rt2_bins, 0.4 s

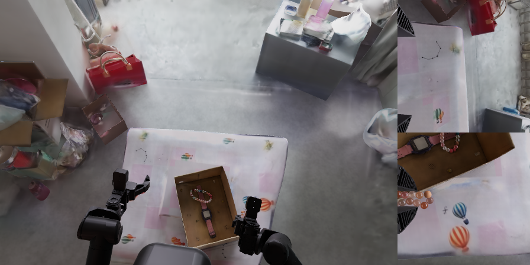R 319 -225 178, 43 -2 -90, -14 -99 -5, 20. L 469 227 204, 80 -12 -58, -14 -99 2, 94. Camera 78 -49 1401, 45 2 -89, 8 -100 1

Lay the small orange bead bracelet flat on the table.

0 136 87 119 117 137 155 255 128 128 128 128 128 128 0
